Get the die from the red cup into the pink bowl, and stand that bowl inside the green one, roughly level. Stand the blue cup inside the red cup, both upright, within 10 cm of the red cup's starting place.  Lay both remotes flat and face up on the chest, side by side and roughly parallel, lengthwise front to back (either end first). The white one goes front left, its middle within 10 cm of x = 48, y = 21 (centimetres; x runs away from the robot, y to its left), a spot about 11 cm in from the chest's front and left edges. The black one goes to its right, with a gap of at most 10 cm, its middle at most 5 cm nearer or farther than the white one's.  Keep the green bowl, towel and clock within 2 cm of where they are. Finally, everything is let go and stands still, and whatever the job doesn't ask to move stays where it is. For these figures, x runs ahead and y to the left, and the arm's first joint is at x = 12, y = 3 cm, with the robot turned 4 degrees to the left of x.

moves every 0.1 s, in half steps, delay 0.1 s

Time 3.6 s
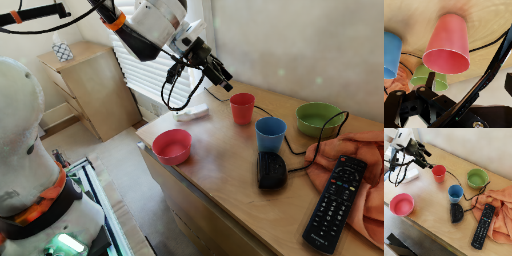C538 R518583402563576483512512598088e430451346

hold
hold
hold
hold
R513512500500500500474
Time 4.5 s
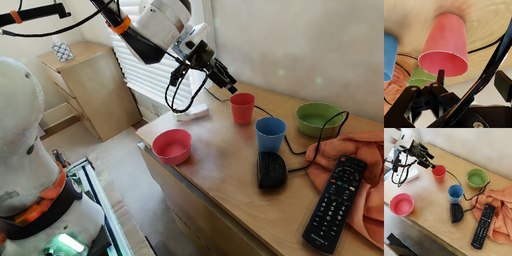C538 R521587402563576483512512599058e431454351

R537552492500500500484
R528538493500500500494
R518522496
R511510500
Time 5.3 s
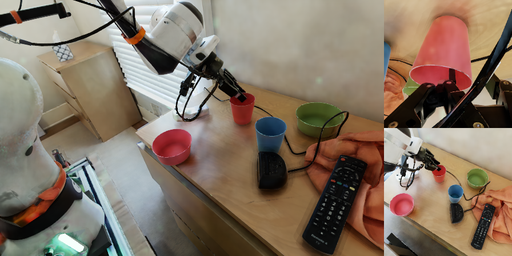C538 R526594401563576483512512598042e433458357

R503502499499502502460
R500502500499500502460
R497502501499500502469
R496502501499500502479
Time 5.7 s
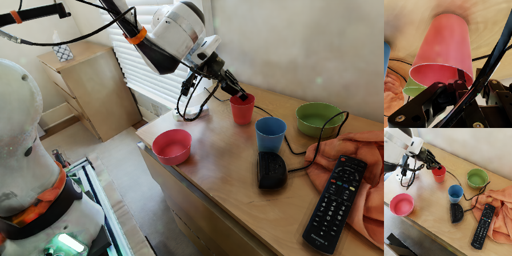C538 R527594401563576483513512598017e434458357

R497500501500500500488
R498500499500500500495
R498500499500500500495
R498500499500500500495
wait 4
R496474499
R495450496
R480426491497498508495
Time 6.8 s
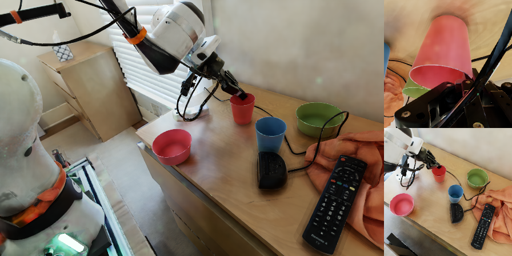C538 R526594401563576483512512599006e434458356

R466408482497498514495
R464422475495500513495
R466446471497500509495
R472470471495500507495
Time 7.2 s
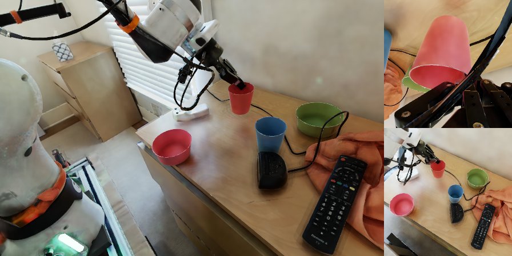C538 R525584403560578485510511599006e432453349

R478486473496502505495
R485492476494502504495
R488492479495502502495
R491490484
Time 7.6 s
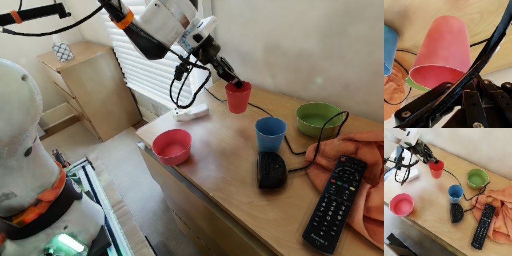C538 R523583400559579484510512599006e432451346

R493490489
R496492494
R499496497
hold
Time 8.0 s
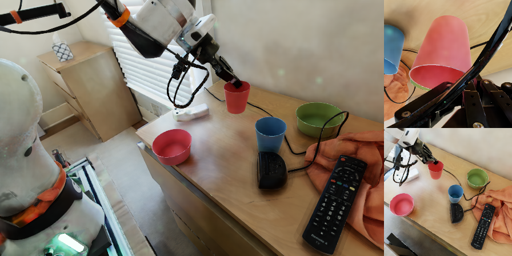C538 R522582399558579483510513599006e431450344

hold
R502504501
R503504503
R477492492500498513495
R452480481499496527495
R446474479499494527495
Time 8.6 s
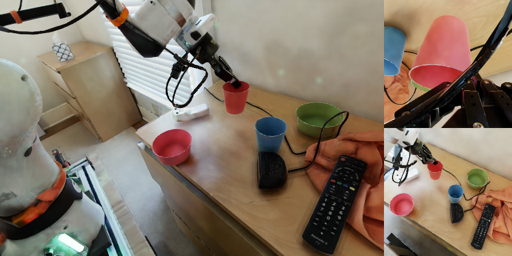C538 R520582398554582483509515599005e431449341

R432466470500492532495
R420466464500490538495
R433474468500492532495
R427478466501490534495
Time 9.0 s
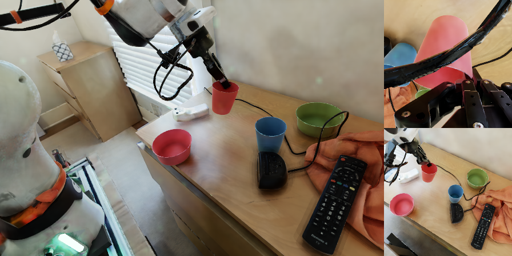C538 R511579395541589483504517599005e430446333

R421484464500490538495
R436490471500492530495
R432490470501492532495
R426494468500492536495
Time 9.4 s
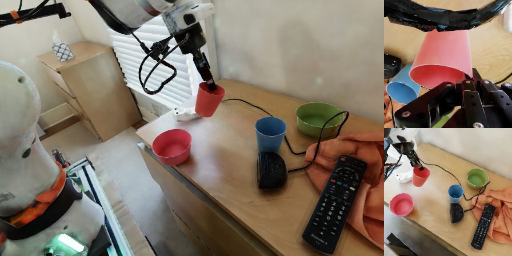C538 R499577390524596484496517598005e428443324

R441494475500492530495
R435494473501492532495
R428496471500492536495
R443498476501494528495
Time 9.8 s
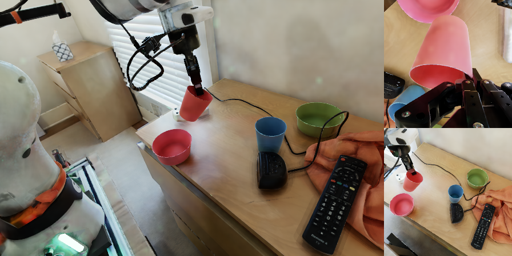C538 R488577385506598484488517598005e427442319

R439498475500494530495
R431500472500494536495
R445500477500496530495
R443502476500494532495
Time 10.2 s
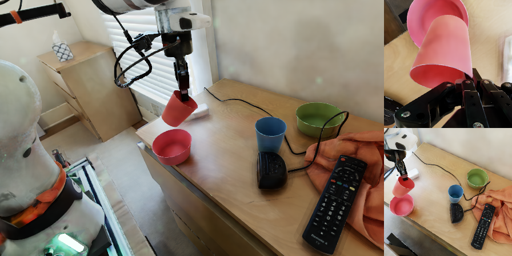C538 R479577381491598483482515597005e426441315

R436504471499494534495
R448504478499496527495
R445508475500496530495
R438512472499496534495
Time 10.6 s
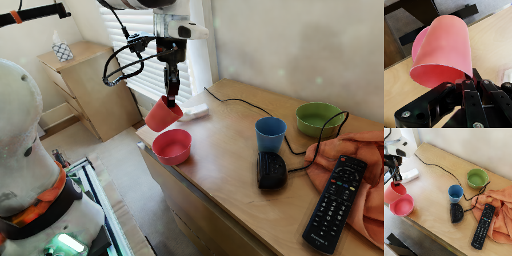C538 R469578377475595482475512596005e426441314

R451512477499498527495
R452522475498496529495
R448532473496496530495
R456536474495496528495
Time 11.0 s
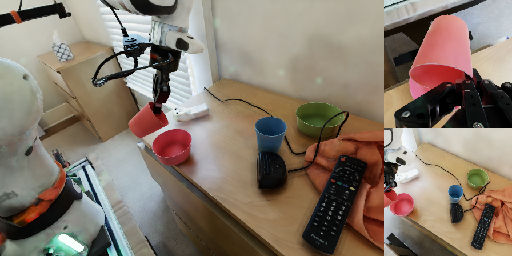C538 R456579373457588481469505595005e427442316

R476544479491498531495
R493548485488498536495
R523548493484500539495
R550550503481500542495
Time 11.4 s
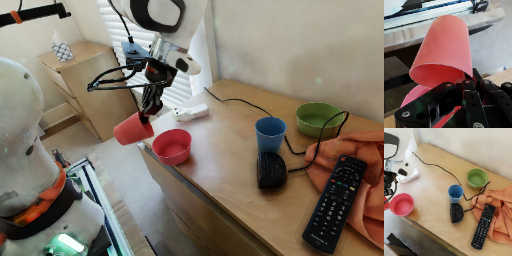C538 R448583370439577480466498594005e430444326

R566550506479498541495
R572550506477498543495
R568550505476496545495
R562548505476496545495
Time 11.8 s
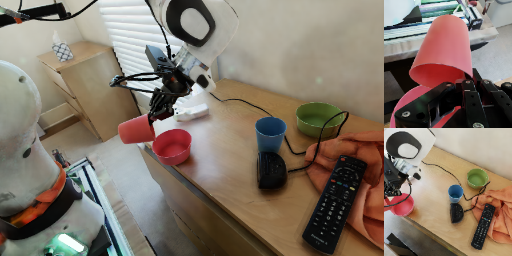C538 R452585371424561477467494594005e435452346

R552542501479498531495
R548540502480498527495
R544534501480498527495
R542528502481498525495
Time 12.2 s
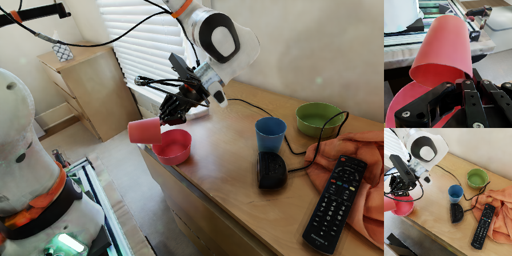C538 R455588372413541473467492594005e446468361

R542530500480498527495
R543532498479498529495
R541534497479498529495
R537534496483496517495
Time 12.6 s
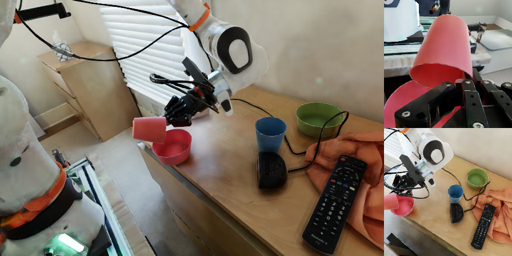C538 R458589373407525472468490594005e453478366

R532532494485496507495
R526526492487496500495
R523518493487496495495
R522514493487498495495
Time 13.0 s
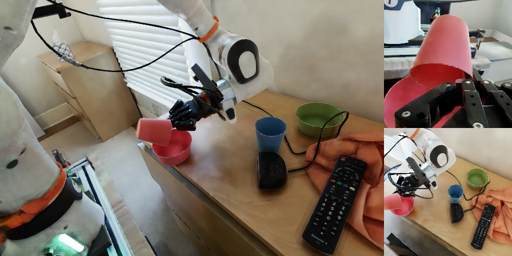C538 R459591373406519471468489594005e457485368

R520514492487498495495
R517514489487498495495
R513512488489498496495
R510508489491498497495
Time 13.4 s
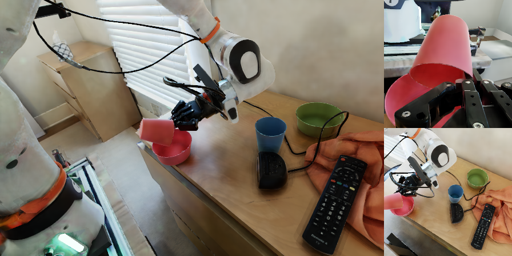C538 R461592373407520470468491594005e458487369

R505502491494498498495
R502498494
R501496496
R499496497
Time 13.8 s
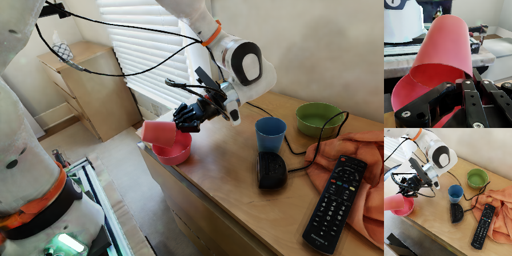C538 R462593372407519469468495595005e458488369

R498496499
R497496501
R497496501
R497496501
R497496501
R497496501
R497496501
R497496501
hold
